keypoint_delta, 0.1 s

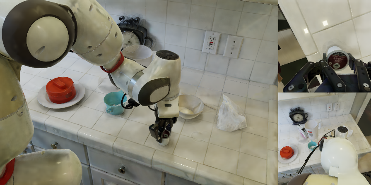R 94 732 663, 3 100 0, 68 -2 73, 50. Camera 771, 0 62 78, 100 0 0

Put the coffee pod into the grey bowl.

R498448499523499532468501472
